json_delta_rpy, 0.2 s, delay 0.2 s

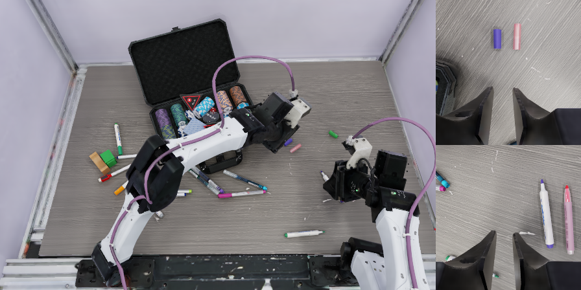R 206 -270 103, 64 38 -67, 29 -92 -25, 20. L 349 -146 94, 40 -52 -75, -79 -61 0, 21. Camera -159 8 951, 50 2 -86, -1 -100 -3

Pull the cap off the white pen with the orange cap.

{"right": {"position": {"x": -0.5, "y": 9.7, "z": 1.0}, "rotation": {"roll": 2.3, "pitch": 0.2, "yaw": -1.3}, "grip": 0.30}, "left": {"position": {"x": -4.4, "y": 24.7, "z": -1.4}, "rotation": {"roll": 0.1, "pitch": -0.1, "yaw": 0.6}, "grip": 0.23}}
